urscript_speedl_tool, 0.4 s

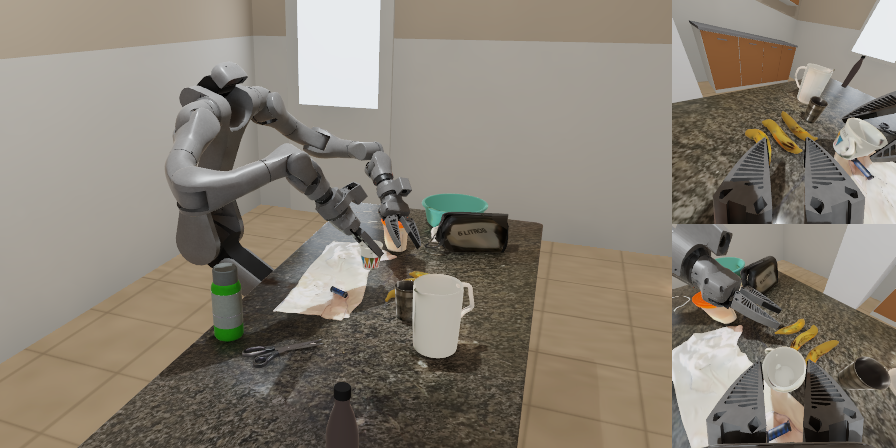R 105 684 1667, 56 77 31, 48 0 -88, 79. L 226 708 1760, 24 56 -80, -88 -23 -42, 66. Camera 829, 0 34 94, 100 0 0

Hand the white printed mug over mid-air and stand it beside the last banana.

speedl(in_tool([0.000, 0.000, 0.000, 0.00, 0.00, 0.00]), a=5) # right
rq_move(96) # right
speedl(in_tool([-0.024, 0.084, -0.056, -0.48, 0.22, 0.47]), a=5) # left
rq_move(87) # left
